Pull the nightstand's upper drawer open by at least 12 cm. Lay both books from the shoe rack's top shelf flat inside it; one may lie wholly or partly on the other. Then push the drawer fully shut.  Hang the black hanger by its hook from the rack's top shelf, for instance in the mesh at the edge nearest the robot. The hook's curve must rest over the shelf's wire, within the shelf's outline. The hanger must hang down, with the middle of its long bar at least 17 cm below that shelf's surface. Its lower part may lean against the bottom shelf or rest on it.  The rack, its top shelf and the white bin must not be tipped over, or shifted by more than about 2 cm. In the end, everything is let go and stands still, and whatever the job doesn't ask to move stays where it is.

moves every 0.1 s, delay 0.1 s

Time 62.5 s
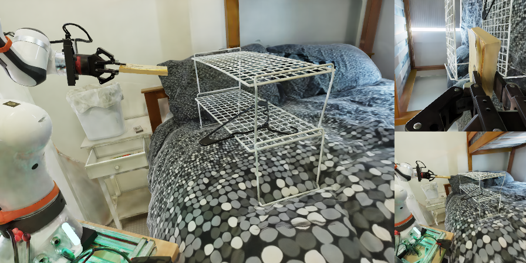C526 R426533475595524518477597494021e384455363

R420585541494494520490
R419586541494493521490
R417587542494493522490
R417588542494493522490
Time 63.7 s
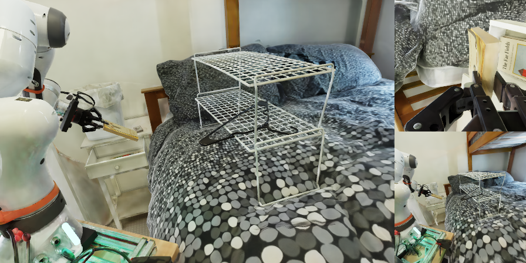C526 R375605512575560529444580477021e385488421

R488538525
R489524519
R491512514
R493505510
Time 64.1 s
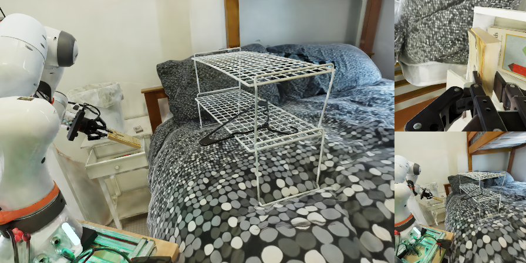C526 R374618518574561528444580477021e382500428

R494501507
R495500505
R495499504
R495500503
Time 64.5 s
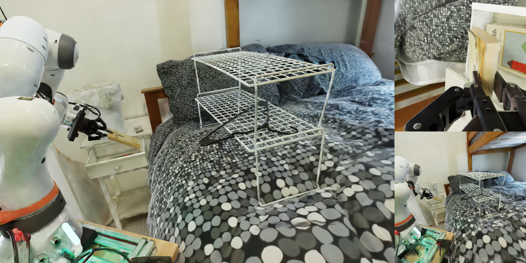C526 R373618519574561528443579478021e382502429

R496500503
R497501502
R499501501
hold
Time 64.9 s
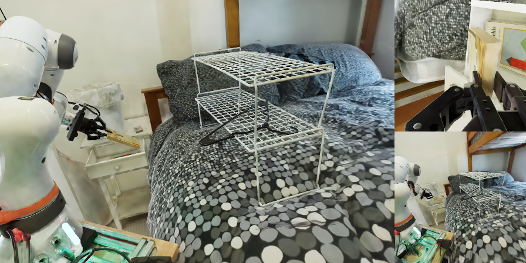C526 R372618520574561529443579478021e381502429

hold
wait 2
R500506500
R500512501
R500524502
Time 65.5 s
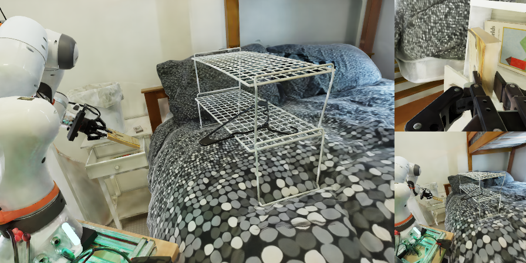C526 R372619520573562529443579478021e381502429

R499533503
R499533503
R498530503
R498520503
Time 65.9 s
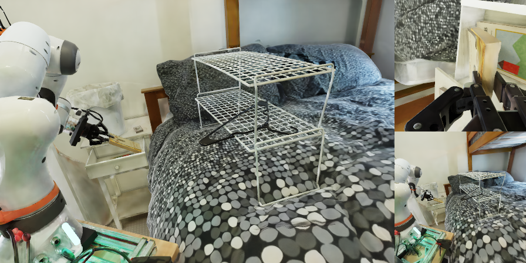C526 R372627520573562529443579476021e381507431

R498511504
R499506502501502500540
R500505501501502501540
R500505500501502501540
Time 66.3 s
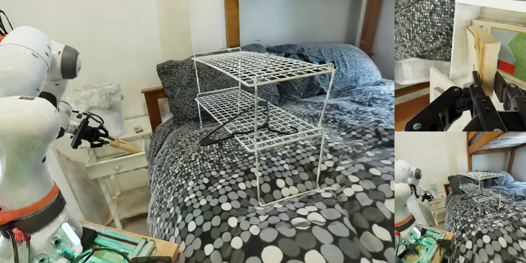C526 R372630521573561529443579476027e380510432

R500504499501502500540
R500503499501502500540
R500502498501502500537
R500501498500501500527
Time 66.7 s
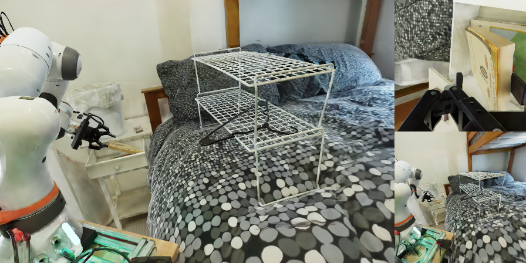C526 R372631521573562529443579477065e380511432

R500500499500501500518
R500499499500501500508
hold
hold
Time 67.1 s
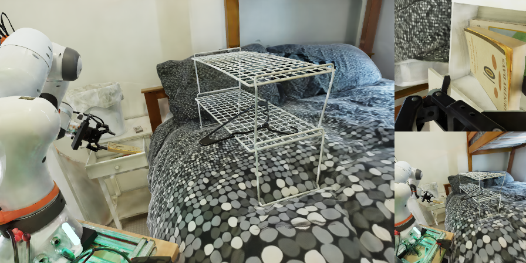C526 R372631521573562529443579477088e380511432

R500499498
R500499498
R500499498
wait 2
R501504499499500502500
R502507499498500505500
R504517500496500511500
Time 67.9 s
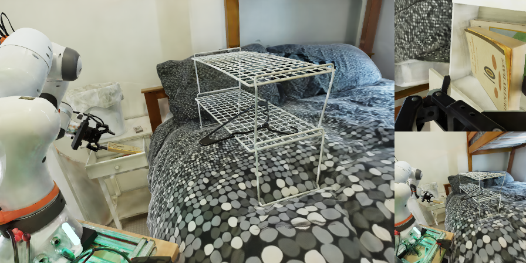C526 R372631521574562528443579478088e380511432

R506527502493500517500
R507534502492499520500
R506537501491498521500
R503537500491498520500
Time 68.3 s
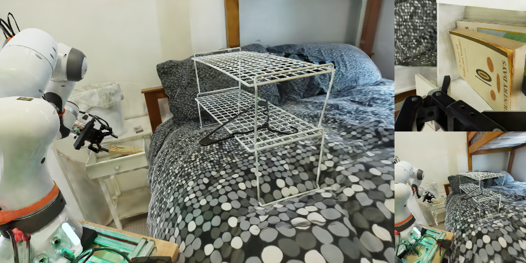C526 R373637522566571525433570476088e385512433

R498536498492497519500
R491526496493497514500
R484518495495497510500
R477508493497497507500
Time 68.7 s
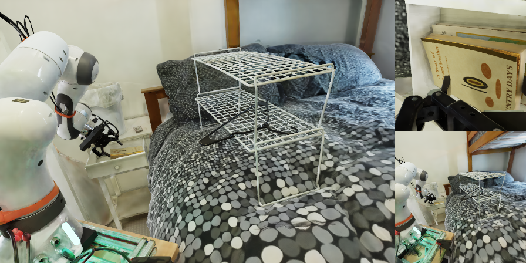C526 R374647521554582520423558472088e392515434

R471503493498497505500
R471480491498497504500e492480494
R474460487499498502500e493464489
R482440483
